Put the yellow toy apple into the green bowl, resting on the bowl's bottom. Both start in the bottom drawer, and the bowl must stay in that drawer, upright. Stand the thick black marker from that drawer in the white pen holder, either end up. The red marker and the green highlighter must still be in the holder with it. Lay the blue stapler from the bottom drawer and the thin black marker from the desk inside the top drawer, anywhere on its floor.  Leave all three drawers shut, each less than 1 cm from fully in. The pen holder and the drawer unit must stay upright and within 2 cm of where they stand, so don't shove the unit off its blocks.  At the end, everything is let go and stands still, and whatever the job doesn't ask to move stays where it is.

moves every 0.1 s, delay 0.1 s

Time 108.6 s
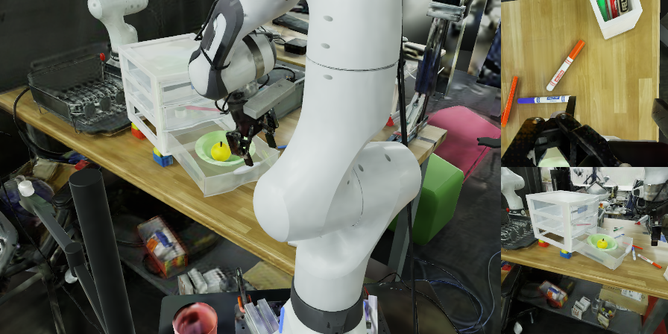C532 R507653499523597499429516431076e524517410

R497530507508508516500
R498535508507508514500
R497540510507508514500
R496541511506507514500
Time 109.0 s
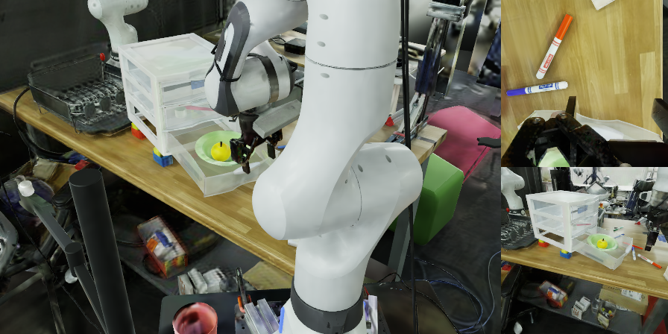C532 R505661501508599507423510437076e524518412

R497546514506507513500
R495548518507507513500
R495539516505506510500
R492535521503504507500
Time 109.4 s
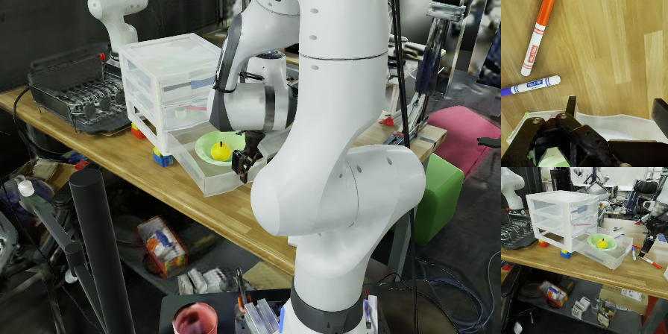C532 R504673505493599516417503444076e522522422

R486529528502503505500
R480521537501503504500
R477518540500502503500
R477514541500502502500
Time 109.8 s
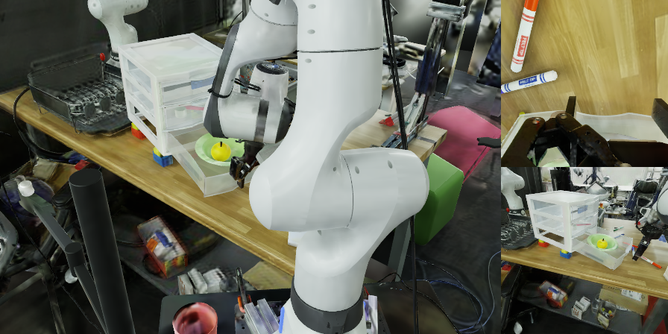C532 R500677511490598518417502445076e522526430

R476512539
R474510541501502503500
R471507544504502505500
R477507536503502505500
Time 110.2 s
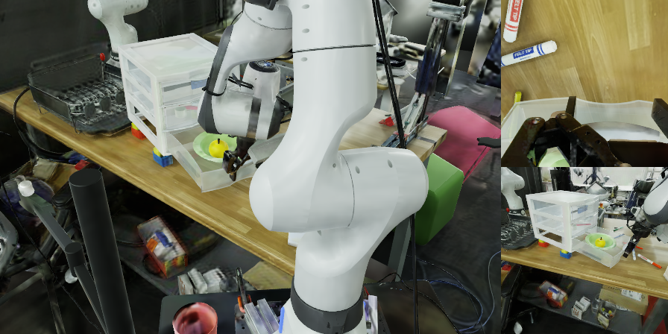C532 R495678521488597521417502445076e520530435

R475506539505502506500
R475505542507502507500
R479506536506502506500
R477506540507501506500
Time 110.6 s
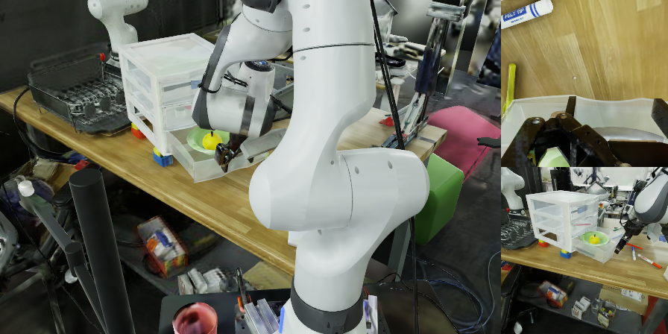C532 R489677530483595528416501445076e521534440

R475506543508501507500
R479506537506501506500
R477506540507501507500
R475505544508501507500
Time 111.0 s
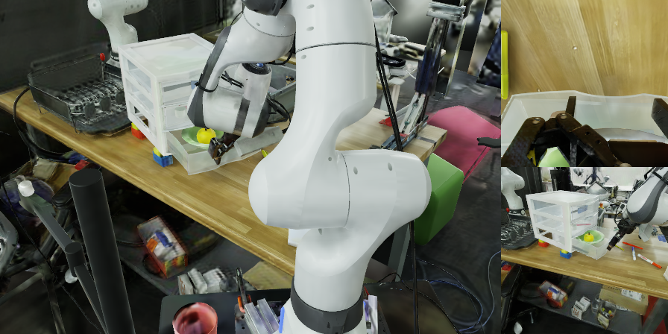C532 R483676539479591535416501445076e522538444

R479506538506501506500
R478506541507501507500
R476506545508501507500
R481506538506501506500
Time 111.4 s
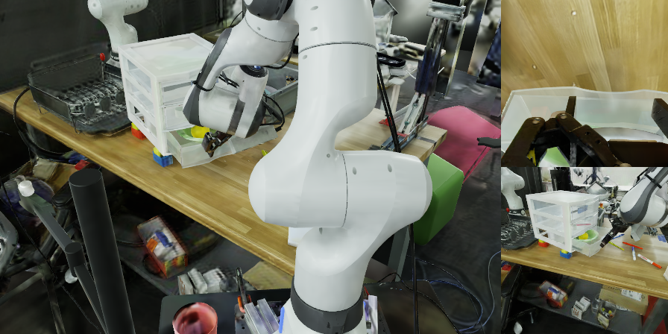C532 R478674547475588541416501445076e524541448

R480507539506501505500
R480507538505501504500
R483508533504500504500
R484508531503500503500
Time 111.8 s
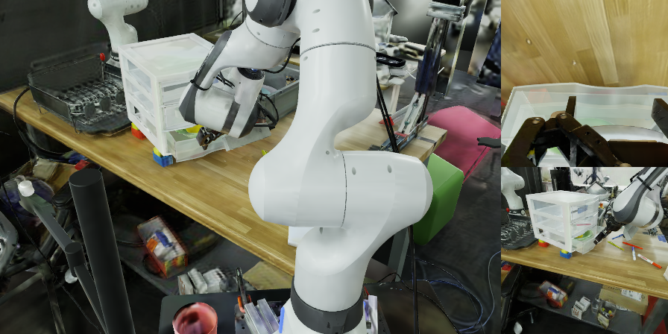C532 R473673556471584546416500446076e524547453

R484509529
R485509528
R487509522
R488510520
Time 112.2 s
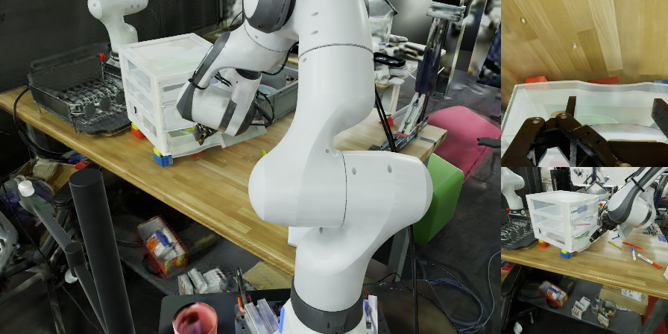C532 R470673562469582548416500446076e524550455

R490511517
R490511516
R490510516499500500500
R490510516
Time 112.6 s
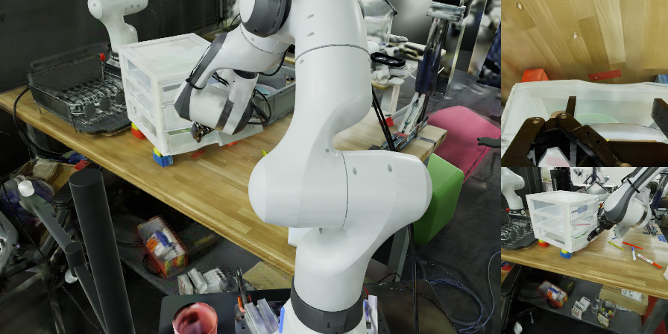C532 R468673565469582549416501446076e522552456

R490510516
R492511513
R493511511
R495511508
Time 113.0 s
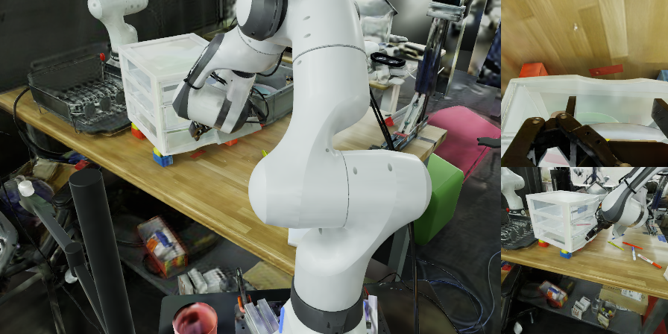C532 R467673567469581549416502445076e521553456

R496511507
R496511506
R496511506
R496510505
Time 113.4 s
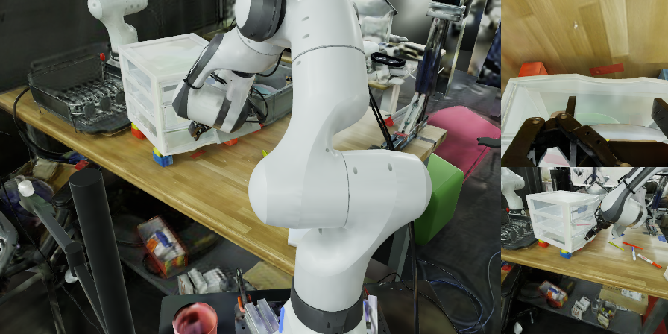C532 R466673568469582549416501446076e520554457

R497508504
R498505502
R499502500
R500500500
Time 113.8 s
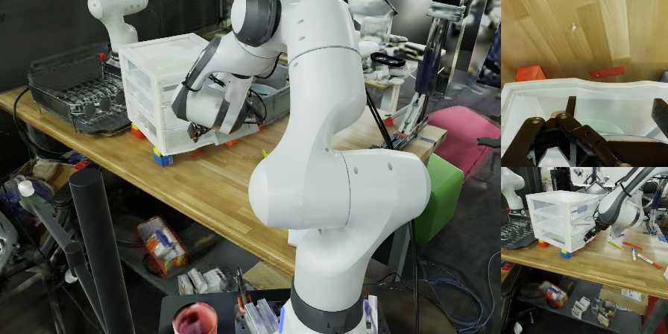C532 R465676569470582548416500446076e519556458

hold
R500498499
R500498499
R500498499
R500498499
R500498499
R500498499
R500498499
R508494487
R515489475
R523485463
R524486462
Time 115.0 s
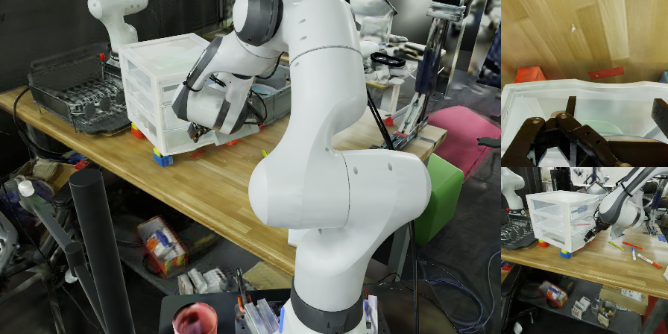C532 R467675567469582548416499447076e521554457

R529475454498500498507
R531464447496499496507
R531446446492499493506
R530433444488499491500
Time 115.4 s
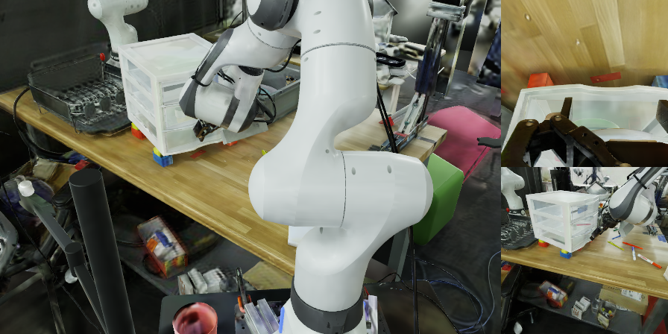C532 R473668559470583546416500446083e525544450

R524445454489500493500
R523440455489501492500
R523441454487502492500
R520459462489502493500
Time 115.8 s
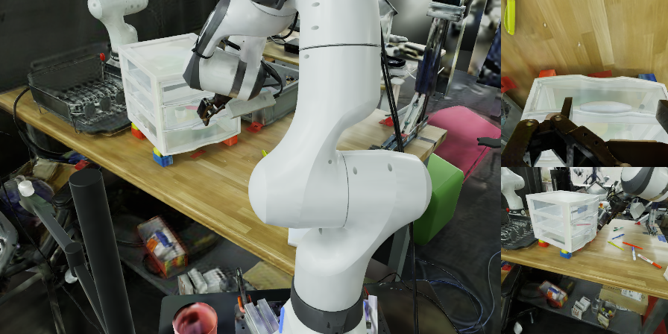C532 R477651551475589538417500445083e523531437

R515474471493502496500
R510492478496502498500
R507505483498501499500
R505509486
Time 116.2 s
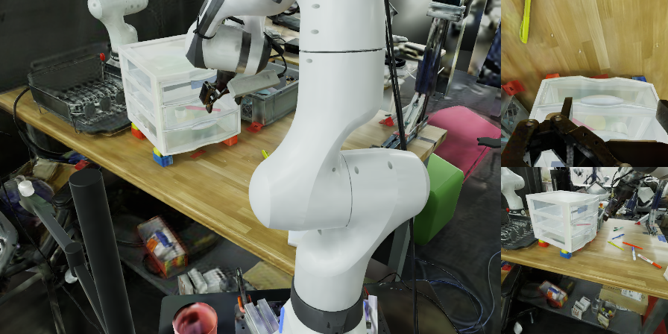C532 R481641546479592533416500445083e522525427

R504507488
R503503492
R501499496
R500496498
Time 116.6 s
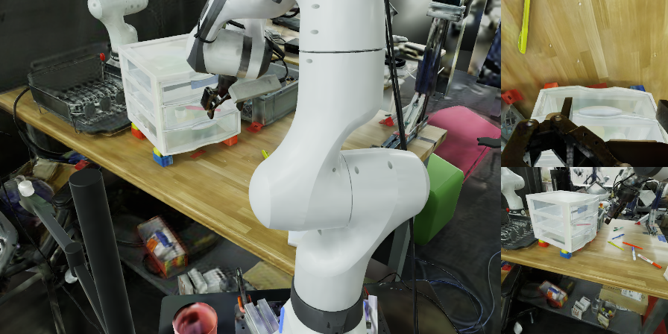C532 R482644543480593530416499445083e522524427

R500496500
R500497500
hold
hold
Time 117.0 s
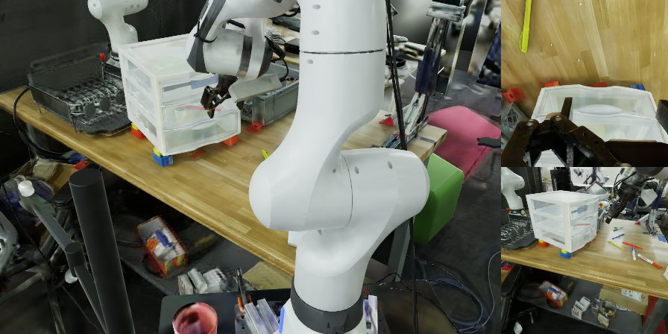C532 R482643543480593532416500446083e523524426

hold
R499501501
R499501501
R499501501
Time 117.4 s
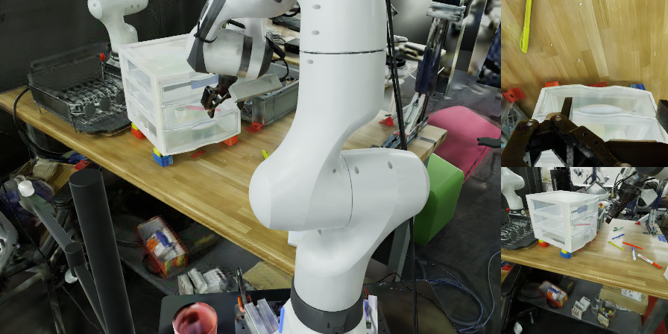C532 R482643543480593532416500446083e523524426

R499501501
R499501501
R499501501
hold
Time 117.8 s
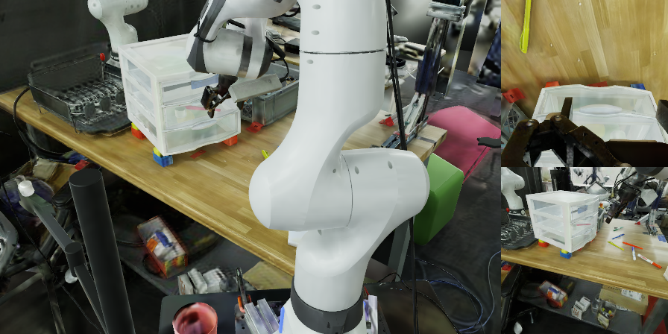C532 R482643543479593532416500446083e523524426

hold
hold
hold
hold
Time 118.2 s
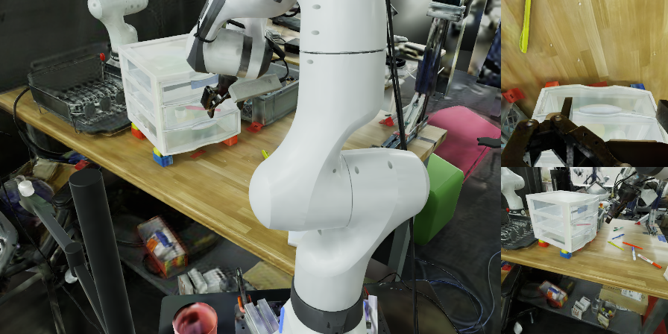C532 R482643543479593532416500446083e523524426

hold
hold
hold
hold
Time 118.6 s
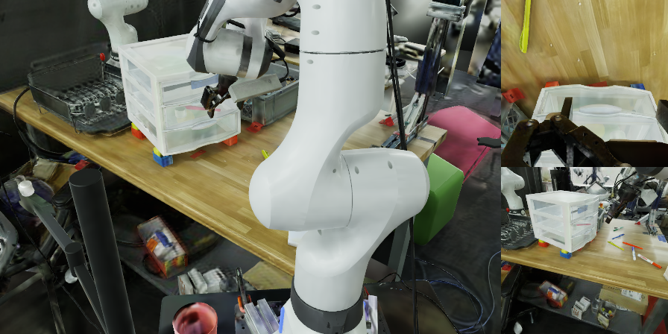C532 R482643543479593532416500446083e523524426

done
